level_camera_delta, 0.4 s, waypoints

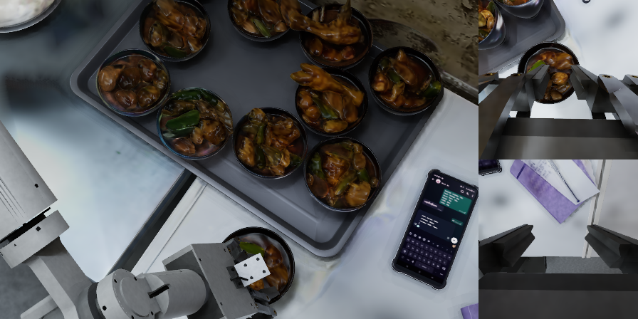R 353 865 -27, 1 100 3, 84 1 -54, 74. L 27 976 193, 37 90 24, 44 6 -89, 33. Camera 1043, 0 94 34, 100 0 0

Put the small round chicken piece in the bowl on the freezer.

R500500500500500500500 L493455503500500501540
